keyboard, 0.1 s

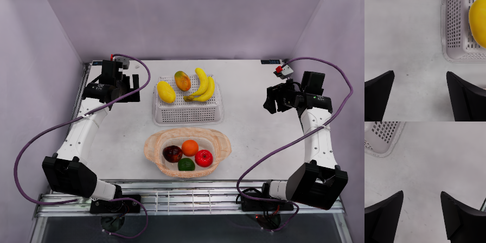R 340 741 516, -33 65 69, 90 0 43, 56. L -236 722 541, 0 72 69, 100 0 0, 80. Camera 959, -2 86 50, 100 2 0

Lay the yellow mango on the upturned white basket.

L> a12 f4 s6 e3 x1
